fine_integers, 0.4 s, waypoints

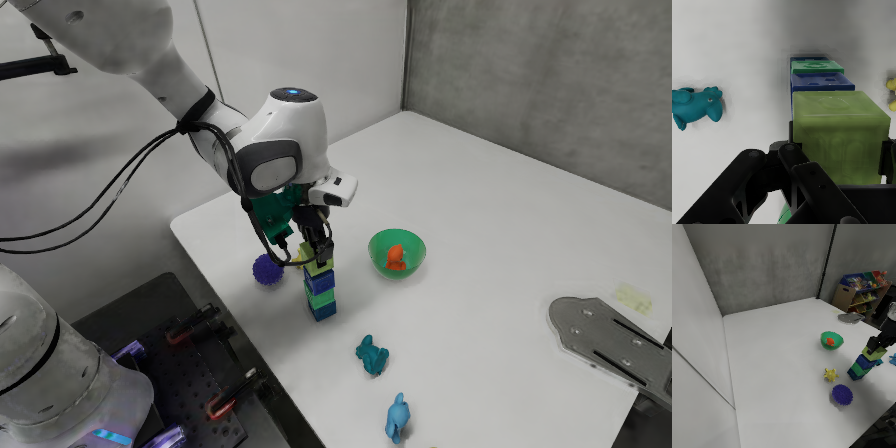R 442 -10 207, 0 -1 -100, 24 97 -1, 48. Camera 180 -409 733, 46 57 -68, 75 -66 -5
44173,-1028,20700,-3779,-31146,106,4812

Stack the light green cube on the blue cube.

44455,-1010,19100,-3643,-31204,-28,752
